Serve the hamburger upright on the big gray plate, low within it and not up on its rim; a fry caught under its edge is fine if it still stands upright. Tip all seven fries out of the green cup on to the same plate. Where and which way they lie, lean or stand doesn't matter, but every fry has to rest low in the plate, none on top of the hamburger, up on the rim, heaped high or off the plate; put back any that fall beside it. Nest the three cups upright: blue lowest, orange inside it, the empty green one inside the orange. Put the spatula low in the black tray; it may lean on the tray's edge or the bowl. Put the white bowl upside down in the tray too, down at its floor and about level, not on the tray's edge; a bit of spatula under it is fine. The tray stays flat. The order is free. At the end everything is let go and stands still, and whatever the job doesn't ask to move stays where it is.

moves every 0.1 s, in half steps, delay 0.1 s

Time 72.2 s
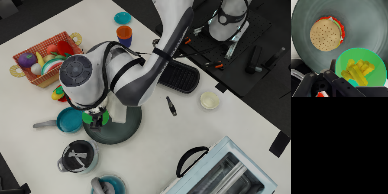C564 R453670310493599511495510401078e543562378

R436518496504490515490
R455512491505492511490
R469510490505494509490
R477508489503494506490
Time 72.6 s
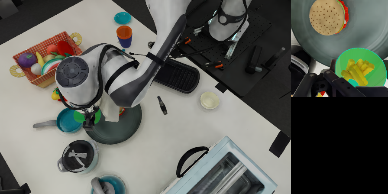C564 R446671312487599511497511401078e541566377

R481508490504496504490
R483508492504496504490
R483510492504496504490
R485510494504496504490
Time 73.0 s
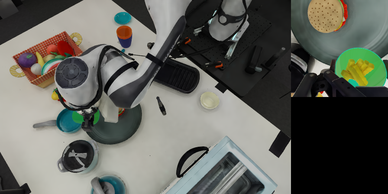C564 R445671311486598512498511401078e541568376

R491506495
R494502497
hold
R500496500
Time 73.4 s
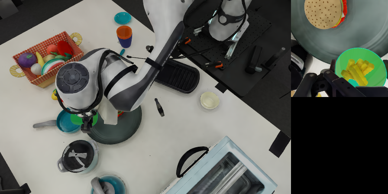C564 R443673310484598512499512401078e540570376

R502496502
R504498504
R504498504
R504498504
R504498502
R504498502
R504498502
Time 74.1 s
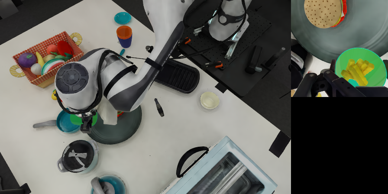C564 R443673310484598513499513401078e540570376

hold
R504504502501500506490
R504510502502500514490
R508524503502498532490
R514534504502498549490
R526532505502500551490
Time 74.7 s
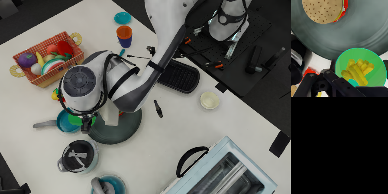C564 R441675310475596514500514401078e542570374

R536524506501500544490
R533510510498502538490
R525502511496502534490
R521496513496502534490
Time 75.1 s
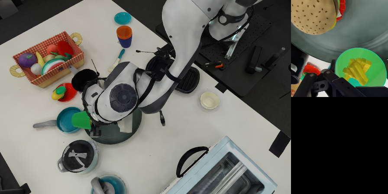C564 R443680310453587516498517401078e551568368

R519496510496502532490
R519498506496502534490
R518500500496500534490
R516504498496500534490
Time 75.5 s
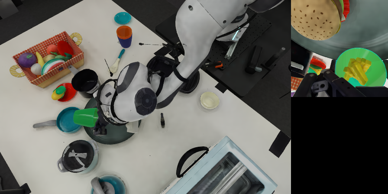C564 R444679311439578517495517402078e560567363

R515506496496500534490
R513506495496500538490
R509504493495498540490
R507502493497498544490
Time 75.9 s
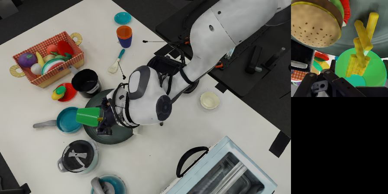C564 R446679312427566518491516402078e570573356

R507500491497496544490
R501492490497496544490
R497482490497494542490
R493478489496494532490
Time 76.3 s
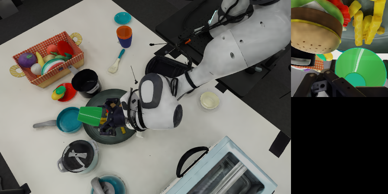C564 R446678312414547519487515402078e583584350

R493476489495494522490
R495484491497496512490
R499492492495496505490
R503498492496496502490
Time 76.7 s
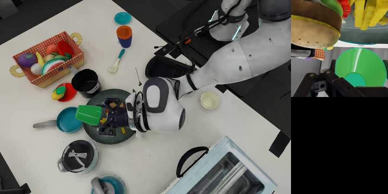C564 R444675312410539518486515402078e588591349

R505502491494496501490
R507504489494496499490
R507506489496496500490
R507506493
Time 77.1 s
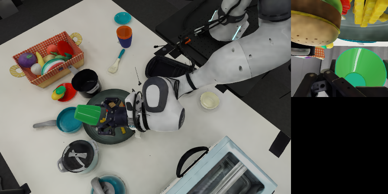C564 R444674312409538518487513402078e588591349

R506504497
hold
hold
hold
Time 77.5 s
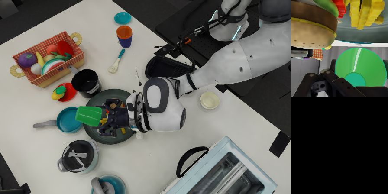C564 R445675311409538516488513402078e589591349

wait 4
R500486500
R502472502
R510456531516498488490
R521444561531498475490
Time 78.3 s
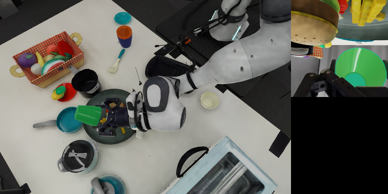C564 R444673311409537516488513402078e589590349

R536432603553496458490
R549420633569494442490
R564424655577494429490
R573432664578492419490
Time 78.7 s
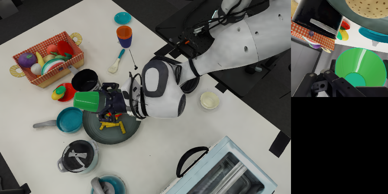C564 R446662329415544528494546412078e588572354

R577446668575486408490
R577454670572482404490
R572466672568478399490
R570472671565476397490
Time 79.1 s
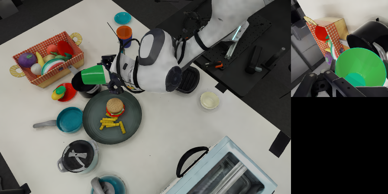C564 R453656353432558545519573435078e581549366

R565476669560476398490
R563480667558476398490
R558482654549480405490
R554484639543482410490
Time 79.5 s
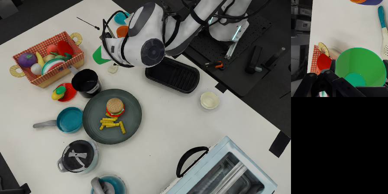C564 R460653381455565562560573467078e572537381

R548482624534484417490
R543480614529486423490
R537476609525486426490
R536472607521488426490
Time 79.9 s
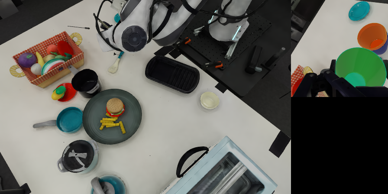C564 R464651402474562574586549489078e567534387

R534466607517490425490
R532464606513492427490
R524492583507494438490
R517522560504496450490
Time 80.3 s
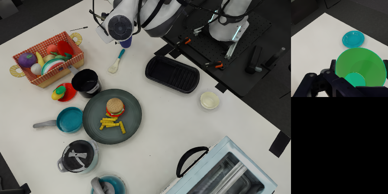C564 R467647421489557582598519500078e564533391

R513556528500500466490
R507582507499502478490
R501590494497504488490
R493588489497504492490
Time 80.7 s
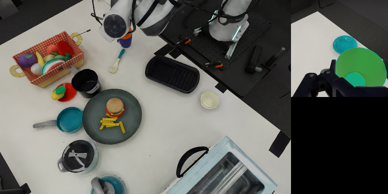C564 R470654427496556583600503503078e559536390

R489578491496504496490
R485570490494506497490
R485556490494506499490
R485546490494508499490
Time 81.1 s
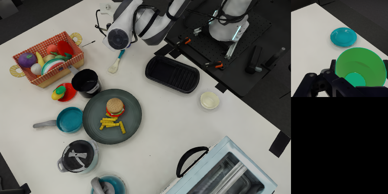C564 R471665428496555583600500505078e556542385

R487532490494508501490
R487520488494510501490
R493512489494510501514
R499508490494510501510
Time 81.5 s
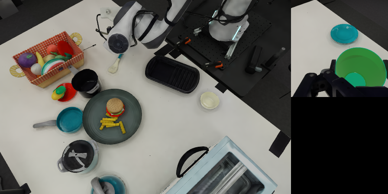C564 R470669428496555583600500505078e554545383

R501508490494508501510
R501508490494508501500
R501508490494508501500
R501508490494508501500
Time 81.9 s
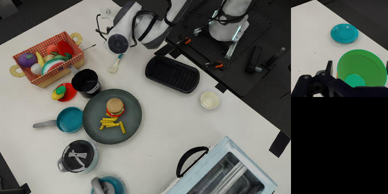C564 R470669427496555583600500505088e553545383

R499506492494508501500
R499506492494508499500
R497502494496506500500
R496500498
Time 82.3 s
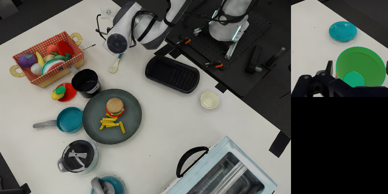C564 R470670427498557582600501502088e553545383

hold
hold
hold
hold
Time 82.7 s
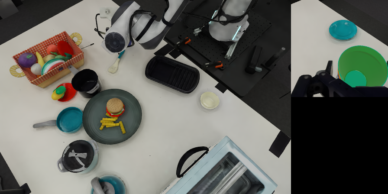C564 R470670426499558582600501501088e552545384

hold
hold
hold
R500484498
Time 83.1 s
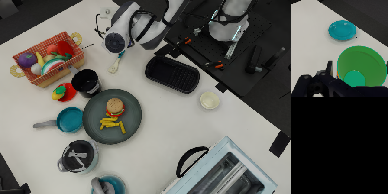C564 R470670426499557582600501501088e553545384

R502468496
R530462467502490500500
R557458440504482500500
R598464407510470503500
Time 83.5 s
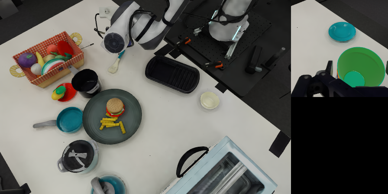C564 R471668425499556583600500501088e554544384

R628474386513462506500
R647486376513460508500
R653492377513460508500
R647494384511464509500
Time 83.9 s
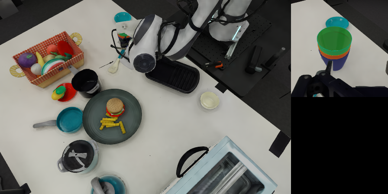C564 R490666403484550585598498520088e567539380

R638494389509468511500
R632496391509470511500
R630498390507474511500
R632502389505478509500
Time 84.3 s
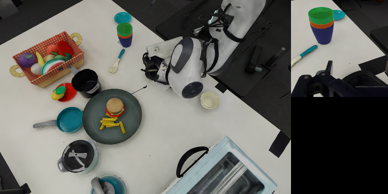C564 R509667386470545584594498534088e578538377

R632506385505482509500
R627510380505484511500
R623518376505484511500
R622528373507484513500
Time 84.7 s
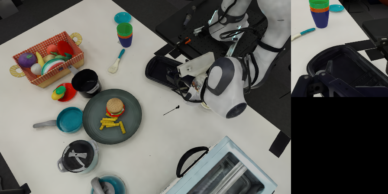C564 R531668367461543581590497544088e587540373

R620536373507484513500
R620544371507486513500
R618548371507488513500
R611550376507488513500
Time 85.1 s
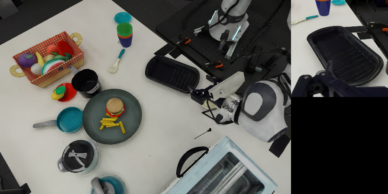C564 R552671348453540579585497552088e595548365

R603552379504490515500
R597548395504490515500
R595544409504488515500
R578534433502488514500
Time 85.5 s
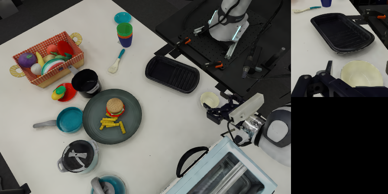C564 R565678331451539578584496554088e600561357

R500500500500500500500
R500500500
R484496516
R484498516
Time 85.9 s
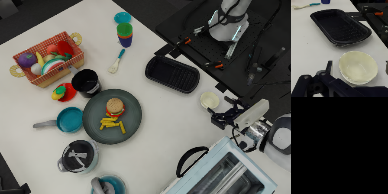C564 R567678329452539579584495554088e600564356

R486498516
R488496515
R490496513
R493496511
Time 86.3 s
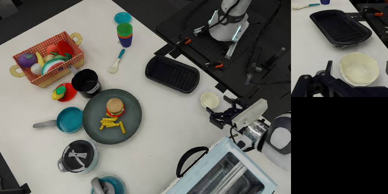C564 R566678330453538579584494553088e599564356

R493496511
R493496509
R491498505
R492498501
R494500499
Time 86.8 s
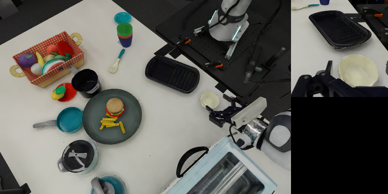C564 R566678332453539579584494553088e599562356

R496500498
hold
hold
hold
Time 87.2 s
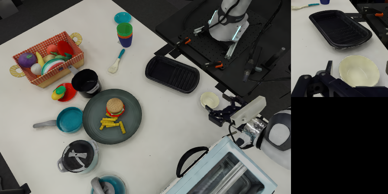C564 R566678332452539579584494554088e599561357

hold
hold
hold
hold
